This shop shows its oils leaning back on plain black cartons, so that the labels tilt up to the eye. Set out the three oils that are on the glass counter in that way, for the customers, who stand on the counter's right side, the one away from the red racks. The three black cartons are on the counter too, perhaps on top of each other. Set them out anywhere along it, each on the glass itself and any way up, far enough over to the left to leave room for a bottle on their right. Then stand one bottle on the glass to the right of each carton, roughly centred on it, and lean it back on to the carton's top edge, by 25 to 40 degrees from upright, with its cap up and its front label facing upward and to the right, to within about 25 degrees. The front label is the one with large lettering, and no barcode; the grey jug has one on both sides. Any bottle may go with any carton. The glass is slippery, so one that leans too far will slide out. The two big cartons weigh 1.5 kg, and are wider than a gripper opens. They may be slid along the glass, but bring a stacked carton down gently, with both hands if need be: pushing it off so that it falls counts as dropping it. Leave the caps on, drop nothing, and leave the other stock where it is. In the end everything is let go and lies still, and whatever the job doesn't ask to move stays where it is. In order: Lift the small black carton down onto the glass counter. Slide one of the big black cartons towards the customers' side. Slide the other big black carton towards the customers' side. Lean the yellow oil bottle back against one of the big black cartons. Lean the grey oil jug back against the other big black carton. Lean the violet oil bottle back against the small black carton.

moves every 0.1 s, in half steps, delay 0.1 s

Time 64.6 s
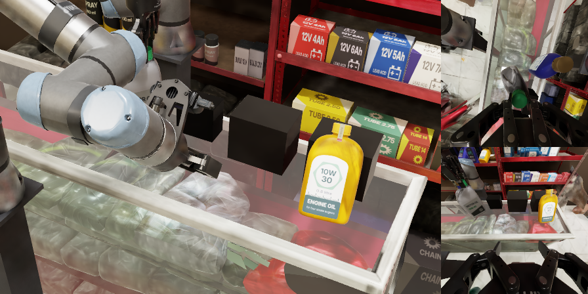C537 R492666457530574561590500456087 L462667550500600499524501597034

L539512459492516511490
L558516443487522515490
L579520429481528519490
L597522417476534520490
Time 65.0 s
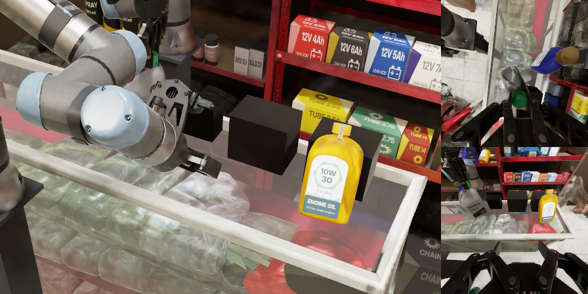C537 R492666457530574561590500456087 L467668545495600497529504595034

L617524410470540520490
L637524407464544519490
L654522407459546515490
L669520413455546511490
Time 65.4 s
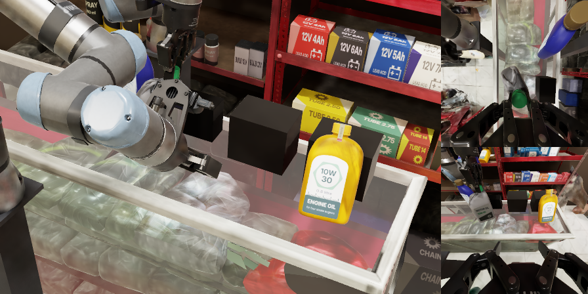C537 R492666457530574561590500456087 L480671535486598487543518588034

L679518420453546508490
L684516431450544504490
L684512444450542498490
L679510454450538494490
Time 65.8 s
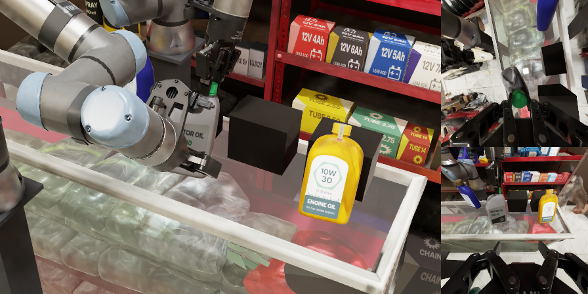C537 R492666457530574561590500456087 L501674525478594472558535574034

L665506467454532492490
L648504477461528489490
L621502484468522489490
L589502490476516492490
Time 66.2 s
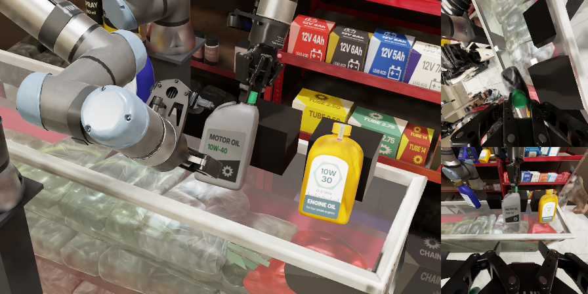C537 R492666457530574561590500456087 L521675520475588458568546557034

L556500494485510494490
L532500496490506497490
L516498499494504498490
L506498499
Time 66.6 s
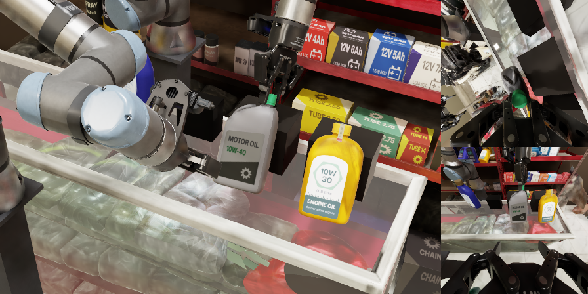C537 R492666457530574561590500456087 L530675520476585453573548549034

hold
hold
hold
hold
